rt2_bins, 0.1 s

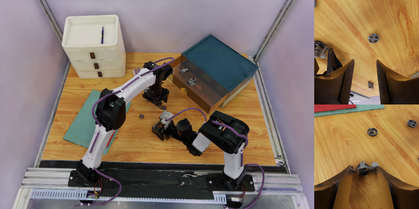R 251 26 26, 48 84 -26, 87 -50 2, 45. L 359 0 72, 4 -1 -100, 87 -50 4, 38. Camera -164 1 957, 51 2 -86, 3 -100 -1

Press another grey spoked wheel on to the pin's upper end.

0 128 128 128 128 128 128 139 131 126 122 128 129 128 141
